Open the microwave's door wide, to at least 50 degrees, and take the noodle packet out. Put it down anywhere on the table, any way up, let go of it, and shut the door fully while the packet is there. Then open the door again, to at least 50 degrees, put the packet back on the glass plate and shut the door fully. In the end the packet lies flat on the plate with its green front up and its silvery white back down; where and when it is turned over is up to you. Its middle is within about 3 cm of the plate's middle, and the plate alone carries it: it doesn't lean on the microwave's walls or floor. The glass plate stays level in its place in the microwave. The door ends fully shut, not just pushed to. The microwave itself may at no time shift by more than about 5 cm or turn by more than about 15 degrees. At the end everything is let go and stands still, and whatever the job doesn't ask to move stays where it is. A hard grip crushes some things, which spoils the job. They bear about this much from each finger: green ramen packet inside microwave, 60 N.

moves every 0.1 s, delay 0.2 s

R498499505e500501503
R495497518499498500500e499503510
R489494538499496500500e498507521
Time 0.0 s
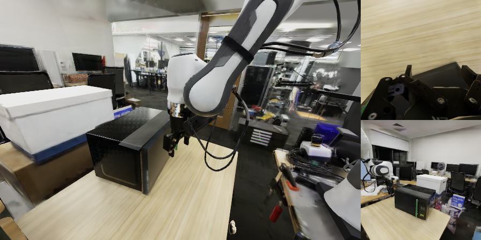C523 R508582357505599509437510423089e580435317

R485490562498494501500e498511534
R484486585497493500500e499516547
R487482602496492501500e502520556
R492480612496491501500e507523561
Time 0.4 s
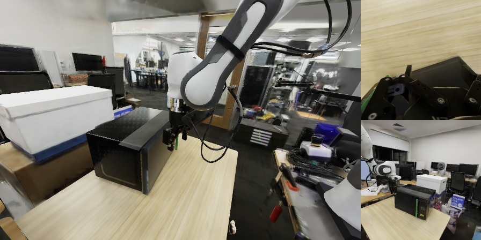C523 R505580367503600508440508421089e581436322

R499478615496491502500e512524563
R505477611496492503500e516525560
R510478600497493504500e518524554
R511481583497494503500e517521544
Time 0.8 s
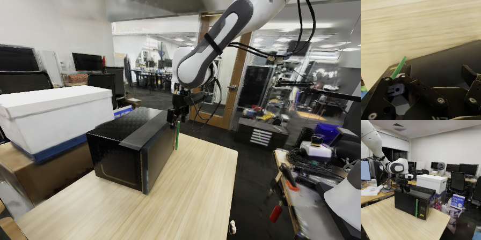C523 R505573400500600505445504417089e584440337

R507488557498495502500e512517532
R500494530498496501500e505513520
R495499511499497500500
R493501502499497499500
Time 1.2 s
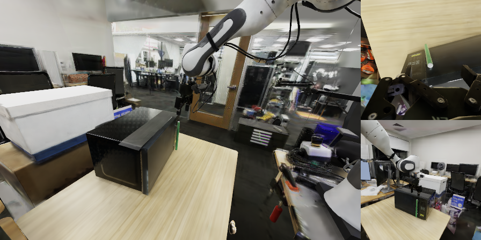C523 R510566424495600504448500415089e590444349

R495501500499498498500
R497500503
R499500504
R499500504
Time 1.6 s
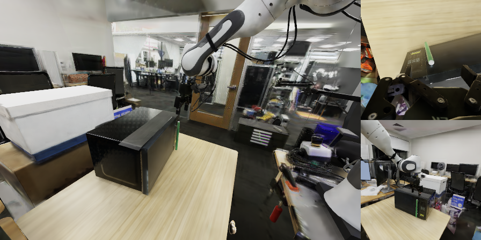C523 R509566425494600503449499414089e590446351

R499500503
hold
hold
hold
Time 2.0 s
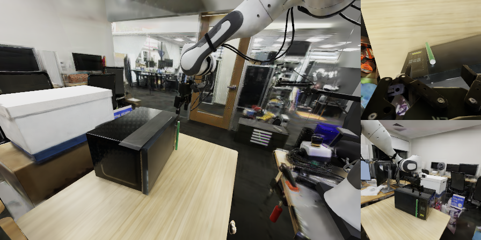C523 R509566426496600502450500414089e589447352

hold
hold
R499509499501500501465
R497519500501500501465
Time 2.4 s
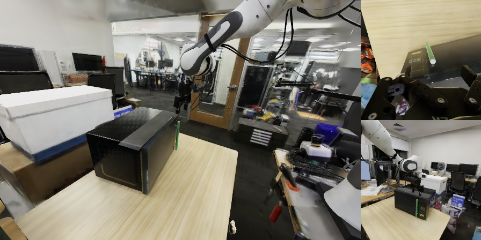C523 R509566426496600502450500413089e589447352

R494533505502501500466
R490544511504502500476
R489549513504502500477
R489549514504502501487
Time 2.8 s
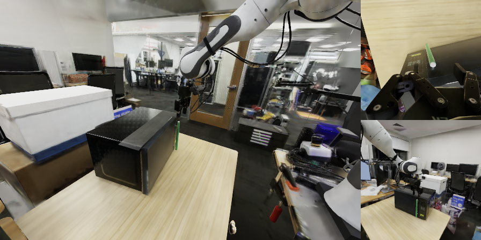C523 R509571426497600502450500413062e588450353

R491539511503502501493
R493527509503502501500
R494513508503502501489
R495504507504502501490
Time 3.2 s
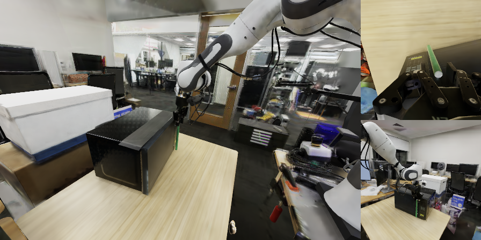C523 R507585427498600502450501413043e584457357

R496500506504502501461
R497499505503502501468
R497499504503502501470
R499500506503502501480
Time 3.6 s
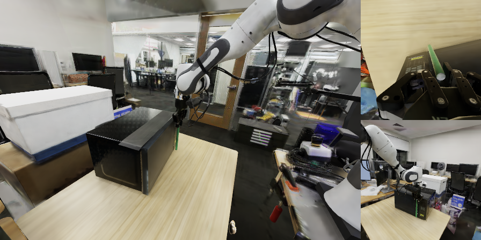C523 R506587428498600503451501413026e583460358

R501500508503503501485
R501500508503503501485
R501500508503503501485
R501500508503502502490
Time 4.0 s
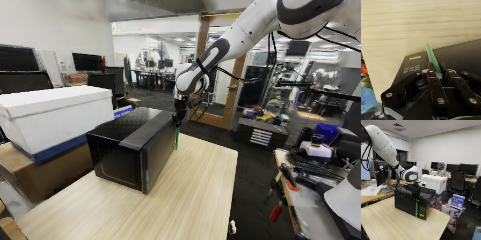C523 R506587427498600502451501413016e583460358

R501500508503502502490
R501500508503502502490
R501500508503502502490
R503499507503502502490
R506499505502503502490
R512498501502504502490
R519497496501506502490
R530497489500508502490
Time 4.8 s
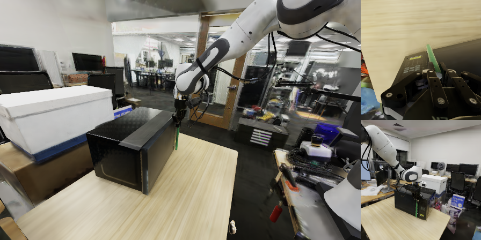C523 R506587427498600503450501413016e583460358

R542496481499510501490
R558496469498513500490
R573495459496515498490
R585495445495518496490
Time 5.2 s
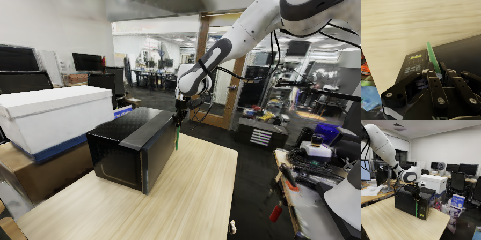C523 R507587427494600505446501416016e584457357

R589495436495518496490
R584495428496519496490
R580495422496519497490
R575495414495520497490
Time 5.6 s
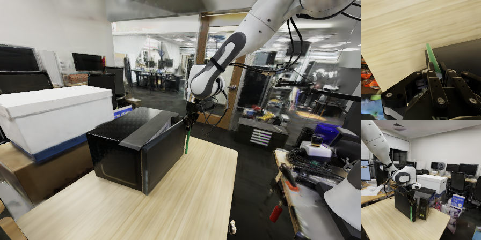C523 R524587416497600503432500427016e590447352

R570495408495520497490
R562494401495520497490
R555494397496520497490
R545494392496520498490
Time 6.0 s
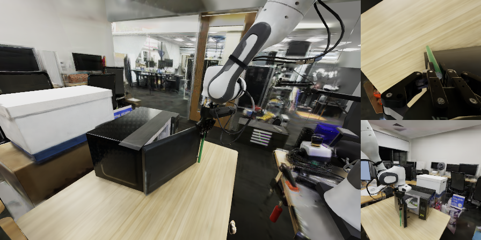C523 R540588400500600501420500441016e595437344

R537494390496520499490
R526494389496520499490
R517494390496520500490
R508493399497519500490
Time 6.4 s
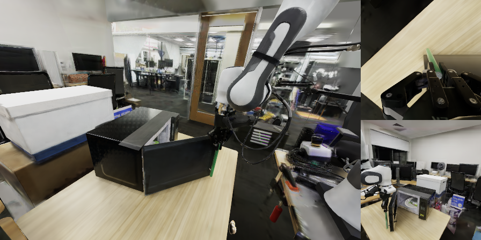C523 R554588371503600496407501462016e600428331

R502493410498518501490
R499493433500514501490
R498493453501511501490
R500493475501507501490
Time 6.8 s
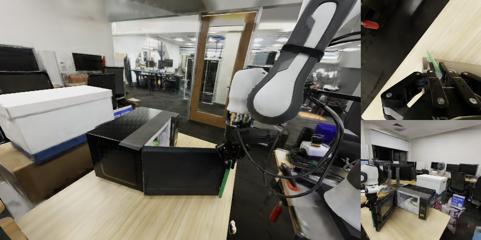C523 R557588343503600490402501481016e602424321

R502493488501504502490
R504493496
R504493498
R504493499
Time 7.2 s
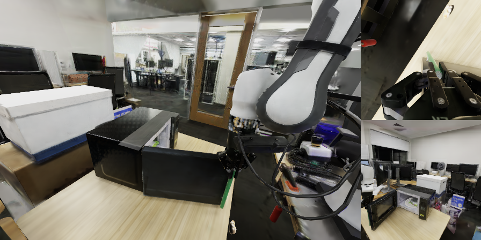C523 R555588335503599490401501488016e602424317

R504493500
R505493500
R505493501
R505493501
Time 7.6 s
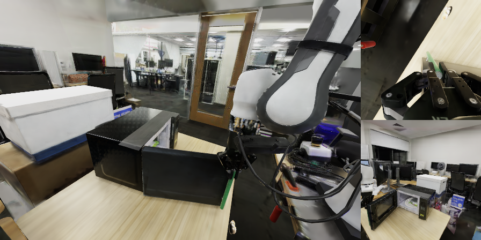C523 R555588334502599490401501489016e601424317

R505493501
R505493501
R505493501
R503496501500500499522
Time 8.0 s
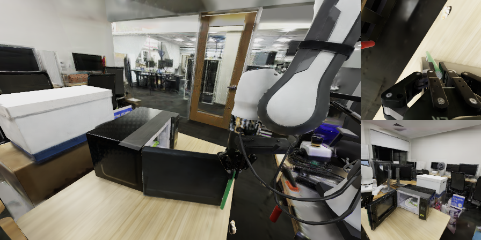C523 R555588334501600490401500489016e602423317

R500500500499500499522
R500494500499500499522
R501490499499500499514
R503475497498500498506
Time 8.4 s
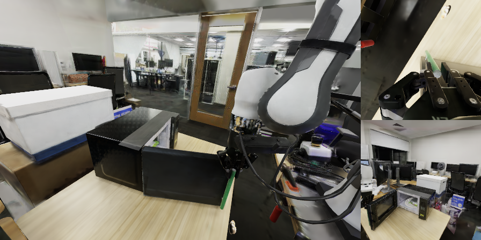C523 R555587334500600491401499489024e602423316

R505462495498500497500
R504452502498499497500
R503447510499498498500
R502458534499493498512
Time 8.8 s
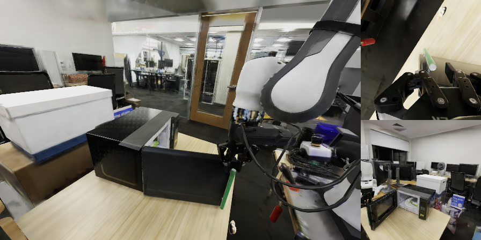C523 R554579335499600491401498489039e610420310

R501471556500488497512
R492491569496485499516
R483506572491485500507
R465526555483488507507
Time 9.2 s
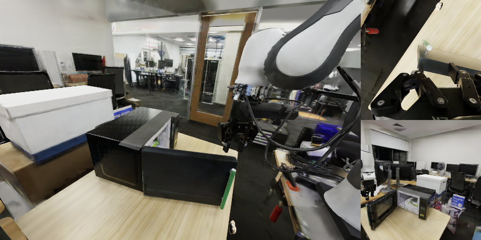C523 R553565344497600493402496482051e622418302

R450543538476492512500
R434556524472496520500
R425564519472499525500
R420567523476503530500
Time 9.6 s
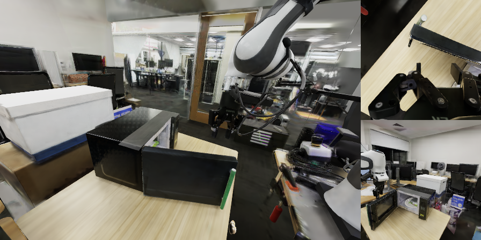C523 R544564358486597481405481474059e615420313

R417568528480507533500
R419568538487512535500
R421568546492515536500
R429571558498520534500
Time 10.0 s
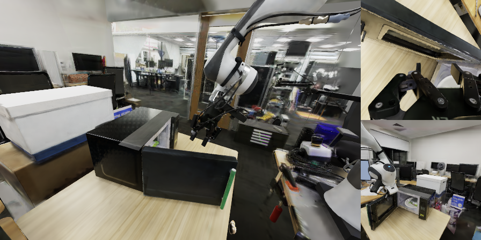C523 R522576364455582464416448484059e600430335

R436574566503524532500
R449579573507528527500
R461582576510531523500
R475576563509526515500
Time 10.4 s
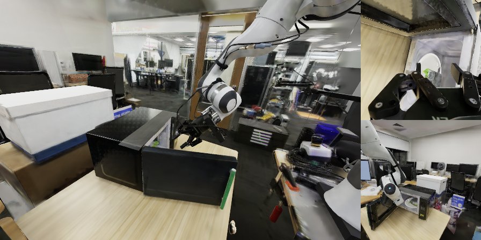C523 R502587380423560478439421498059e595448356

R486569548506520509500
R493554527502512504500
R497542513500506501500
R500534503499503499500
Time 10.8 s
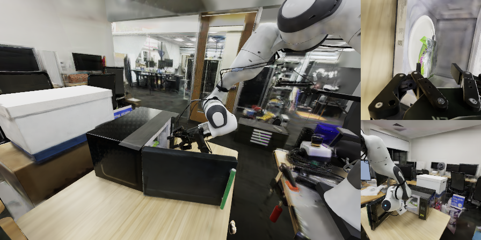C523 R494600399411546506454411502059e593465369

R502531498
R503531495497501498500
R504532493496500498500
R504531492496500498500
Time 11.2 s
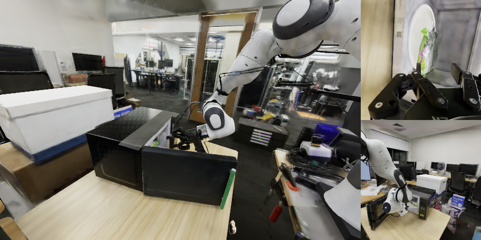C523 R493602402411544510456410502059e593469370

R504528492497500498500
R504522493
R502513495
R501504498
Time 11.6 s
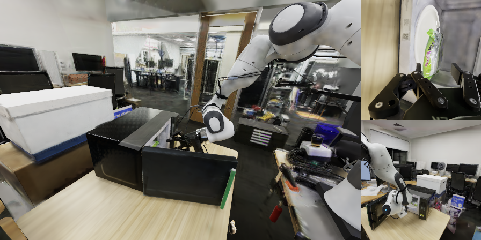C523 R494608401411545510455411504059e592473372

R500498500
R500496500
R501496499
R502497498
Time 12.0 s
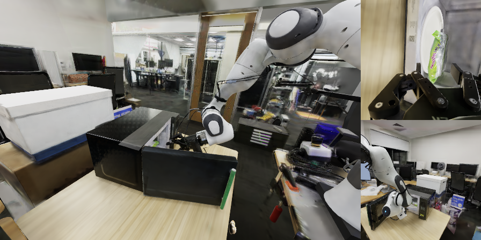C523 R494611401411545510455411505059e592476372

R502497498
R502497498
R502497498
R502497498
R502498498
R502498497
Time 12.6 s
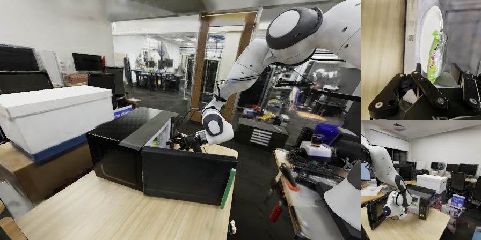C523 R493610401411545510455411504059e592475372

R502499497
R502499498
hold
hold
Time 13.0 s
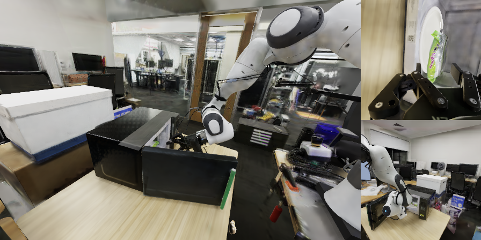C523 R494610401412546509455411504059e592475372

hold
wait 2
R494503501499502499500
R488505502499503497500
R474512504498507492500
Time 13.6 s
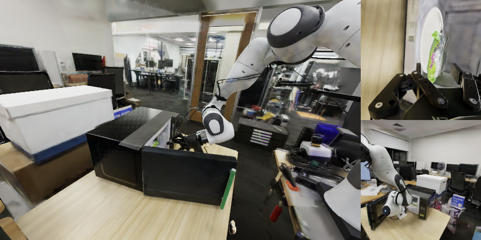C523 R494610400412546509454411504059e591474371

R459517507498511487500
R449520508498511487500
R443523508498510488500
R448526511498508492500
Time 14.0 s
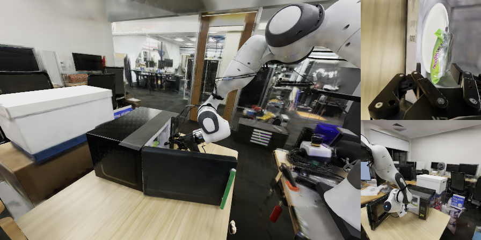C523 R489611401417554513447416508059e587475369

R455528516498506495500
R466529519499505497500
R473529521499505498500
R479525518500504500500
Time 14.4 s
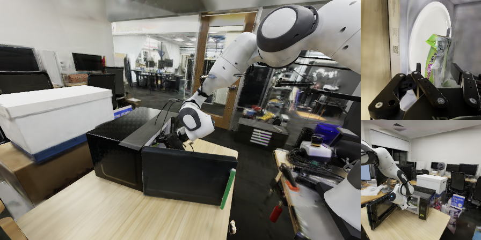C523 R475612400422560515441420512059e576479362

R485522514
R491520509
R495517507
R497515506
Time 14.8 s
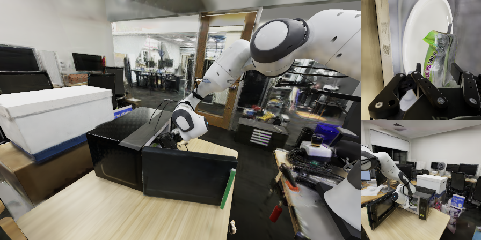C523 R469615403423561517440421513059e573486361

R498514505
R498514504
R498514503
R498513503
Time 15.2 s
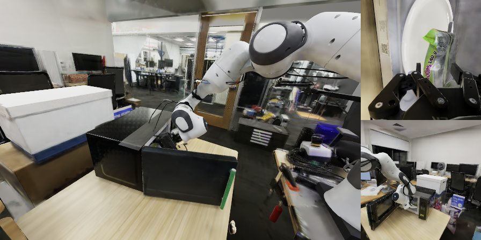C523 R468616404423561518441421514059e573488361

R498509502
R498504502
R498500501
R499498500
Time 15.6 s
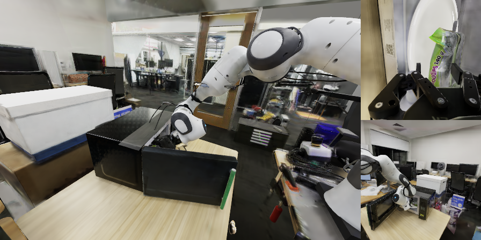C523 R468620405423561518440421514059e572491361

hold
R500499499
R501499499
hold
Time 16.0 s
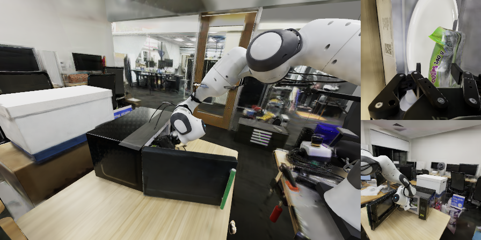C523 R467620405423561519440421514059e572492361

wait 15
R496499501
R492500502
R488501503
R484503505
R482505507501501501500
R481508507501501503500
R481511507501501504500
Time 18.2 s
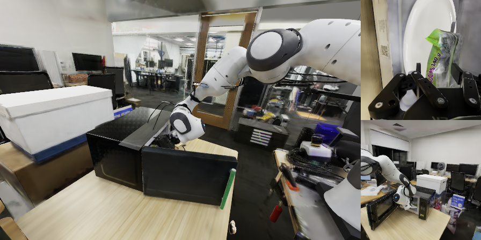C523 R466619405423561518441421514059e572492361

R480511507501501505500
R483510507501501504500
R486508506501501503500
R489507505501501503500
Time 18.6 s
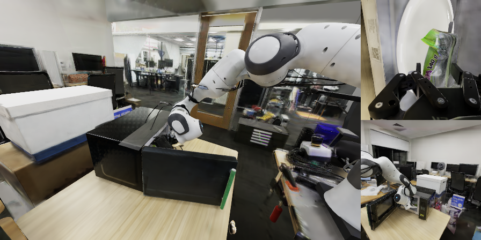C523 R463619406421559518442419514059e571495360

R490505505
R491505504
R491505504
R492505504
